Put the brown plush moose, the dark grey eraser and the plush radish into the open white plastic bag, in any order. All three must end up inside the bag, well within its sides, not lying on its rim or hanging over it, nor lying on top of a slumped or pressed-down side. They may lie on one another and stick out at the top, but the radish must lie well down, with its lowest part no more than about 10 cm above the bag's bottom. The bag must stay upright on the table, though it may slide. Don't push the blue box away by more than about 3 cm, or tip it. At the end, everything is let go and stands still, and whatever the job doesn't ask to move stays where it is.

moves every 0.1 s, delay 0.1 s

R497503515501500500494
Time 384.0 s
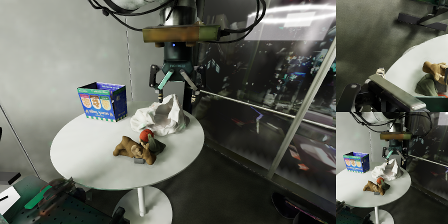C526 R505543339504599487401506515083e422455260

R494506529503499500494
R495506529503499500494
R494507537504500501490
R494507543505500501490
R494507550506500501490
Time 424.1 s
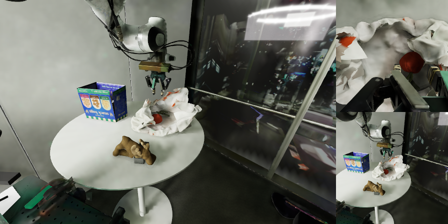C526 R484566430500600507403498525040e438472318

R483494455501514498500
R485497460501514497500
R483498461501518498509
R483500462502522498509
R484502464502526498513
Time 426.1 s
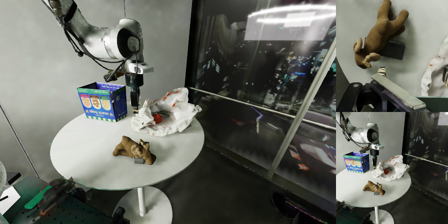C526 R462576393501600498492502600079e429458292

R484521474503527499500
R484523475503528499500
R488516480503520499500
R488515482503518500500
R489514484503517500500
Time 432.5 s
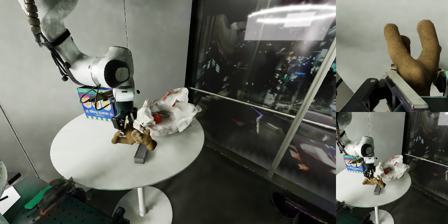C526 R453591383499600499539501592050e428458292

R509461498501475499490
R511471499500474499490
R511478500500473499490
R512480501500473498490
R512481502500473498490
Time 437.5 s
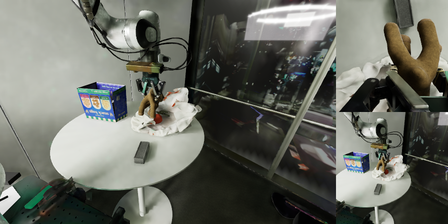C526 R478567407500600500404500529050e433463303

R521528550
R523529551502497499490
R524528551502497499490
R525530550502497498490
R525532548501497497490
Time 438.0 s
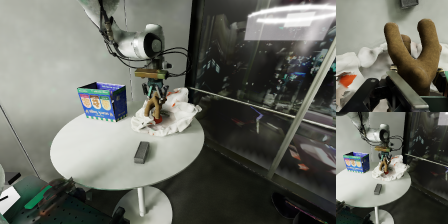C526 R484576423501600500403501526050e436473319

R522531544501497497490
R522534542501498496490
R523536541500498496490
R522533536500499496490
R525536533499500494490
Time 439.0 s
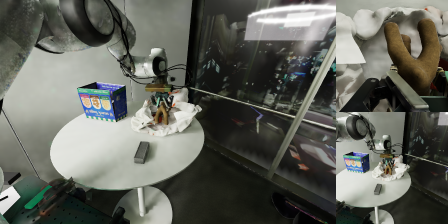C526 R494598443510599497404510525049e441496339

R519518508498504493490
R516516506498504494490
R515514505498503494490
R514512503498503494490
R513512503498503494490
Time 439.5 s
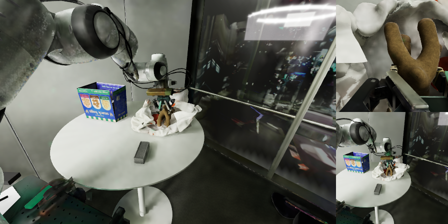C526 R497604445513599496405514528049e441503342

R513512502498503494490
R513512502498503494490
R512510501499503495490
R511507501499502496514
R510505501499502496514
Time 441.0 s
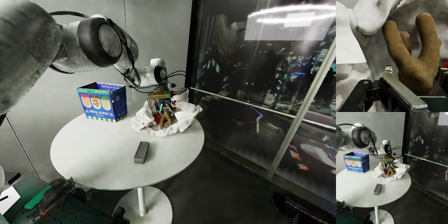C526 R500608445520598493407521531063e442506344

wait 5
R495485498500499502500
R491471497501499504500
R487455495502498505500
R483443493503497507500
R476433490506495510500
R471429486508494513500
R465429475510494514500
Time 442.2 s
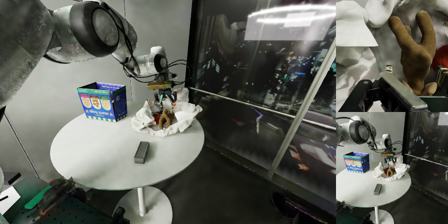C526 R498588447516599499406516530063e441497338

R461431465510494514500
R460447455508495512500
R460462450506495509500
R462476447505496507500
R468489458504497505500
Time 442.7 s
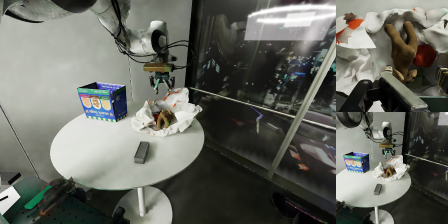C526 R490567436506600506404504526063e439478325

R471495456503497504500
R472499454503497503500
R472500449503496502500
R475500457503497501500
R477503454503496501507
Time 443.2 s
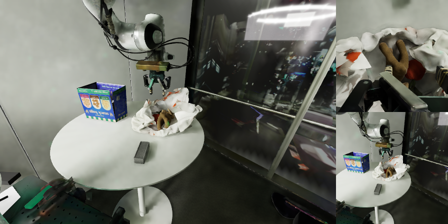C526 R483565423503600506403501526063e435468312

R479508452503495500507
R479514447503494500505
R482512456503495500500
R482515455503495500505
R483517454503494500505
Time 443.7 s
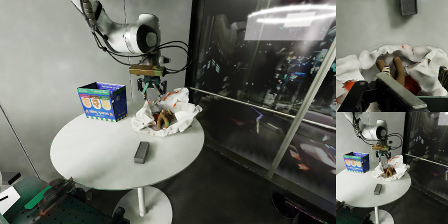C526 R479568411502600507403500523070e433462303

R484521451503493499506
R487516458503494499500
R488519458503495499500
R488522458504495500500
R488527455504495500500
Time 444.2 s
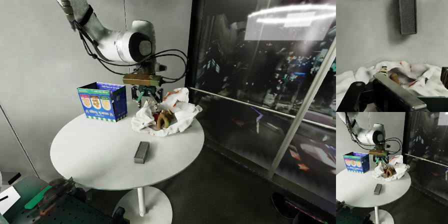C526 R475576397502600507402500517075e431459294

R490522461503495500500
R489524463503496500500
R490527464503495500500
R489532462503495500500
R491526467503496500500
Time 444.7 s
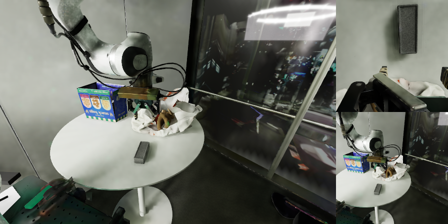C526 R473586387501600507401500514075e431458291

R491527469504497500500
R492526472504497500500
R492526473504497500500
R493525475503497500500
R494521480503498501500
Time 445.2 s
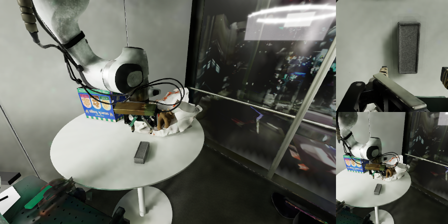C526 R471596379502600507401501510075e431458291

R495519483503499501500
R497516486503499501500
R497514487503499501500
R498513488503499500500
R498512488503499500500
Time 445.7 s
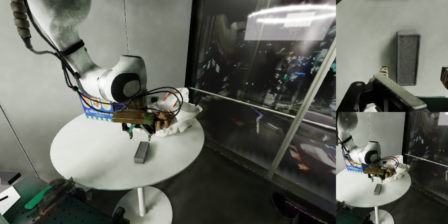C526 R470602375501600507400501508075e432458292

R498512488
R498512488
R498510489
R499507491
R499505492
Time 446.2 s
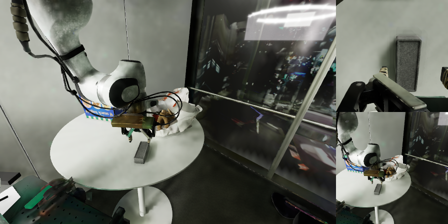C526 R469605373501600507400501507075e432459294

R499503493
R499503493
R499503493
R499502493
R499501495
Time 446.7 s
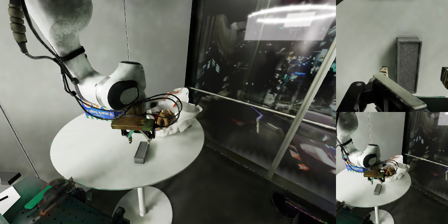C526 R469606372501600509400500508075e432459294

R499499497
R499497499
R499496500
R499496501
R498497500
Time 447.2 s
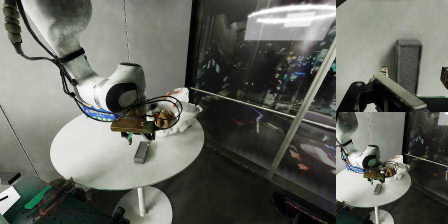C526 R469606371501600510400500508075e432459293

R498498500
hold
hold
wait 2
R500511501
R500521502
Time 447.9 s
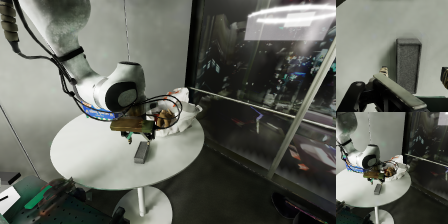C526 R469606371501599510400500508075e432459294

R501534504
R502544507
R502548509
R503547510
R506542511
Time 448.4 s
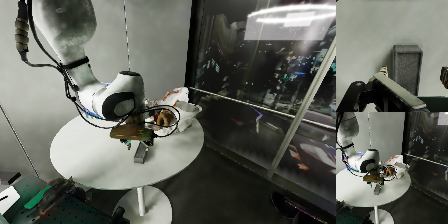C526 R468616370500600510400499508075e433462302

R508538512
R508527512
R507519511
R506512510501499500460
R505508509501499500460
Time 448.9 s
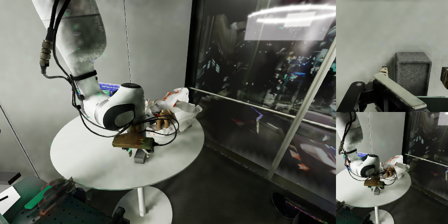C526 R468624371501600509400500507073e436466310

R505507508501500500460
R504507508501500500460
R503507507501500500460
R502507504500500500460
R502507502500500500460
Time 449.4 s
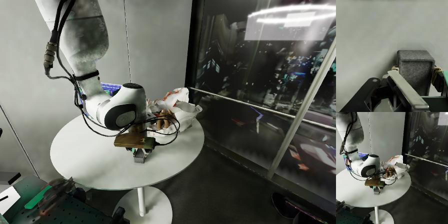C526 R469624373500599510400499507046e437467310

R501507501499500499460
R501507501499500499460
R501506501
R501506501
R501507501
R501507500
R501491500
R501476500
R500457500
R497439497
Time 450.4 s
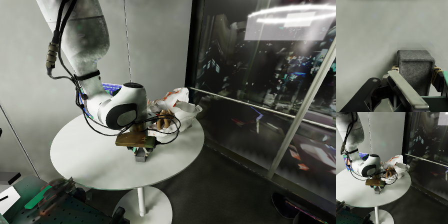C526 R471622375502599510400501506046e436465308

R495426498
R493419497499502502490
R495418503499505502490
R497419509499507501490
R500423519499508500490
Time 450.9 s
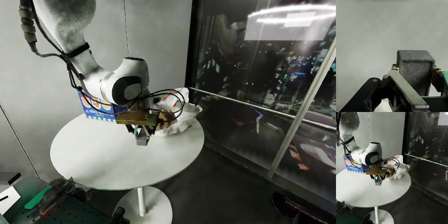C526 R472597380501599511400500508046e432459293

R503427526498509500490
R506436536497510500490
R509443543496510500490
R510459544496509499490
R510474540495507499490
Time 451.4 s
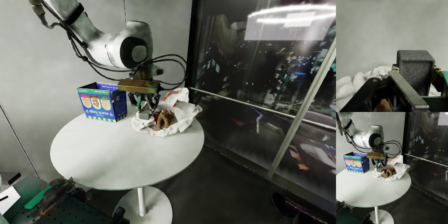C526 R474574393501599514401498517046e430457287

R510487533495506499490
R508494526495505499490
R506495519495505499490
R504495514496504500490
R502494511496504500490
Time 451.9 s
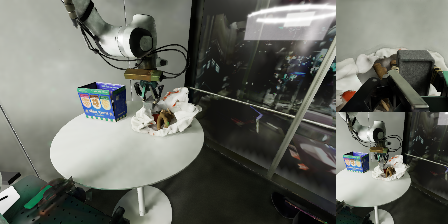C526 R478569407502599513402499521046e432460296

R501493508496504500490
R500493507497504500490
R500493506497504500490
R499494505497503500490
R499494504497503501490
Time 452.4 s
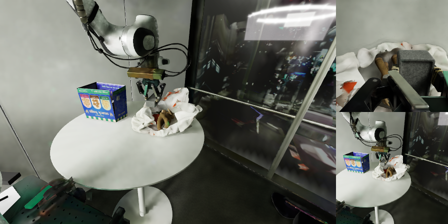C526 R479569412503599512402500522046e433461300

R498494502497503501490
R497494499497503501490
R497495497497503501490
R496495496497503501490
R496495495497503501490
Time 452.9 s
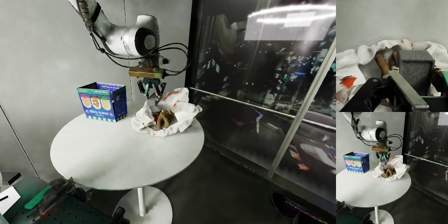C526 R479569413503599512402500522046e433462302

R496495495497503501490
R497495496498503500490
R499496496
R500497496
R502498496
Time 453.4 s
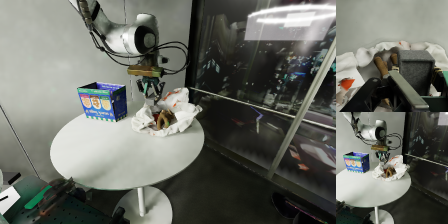C526 R478568413502599510403499525046e433462302

R502498496
R502498497
R501498497
R500499497
R500499498
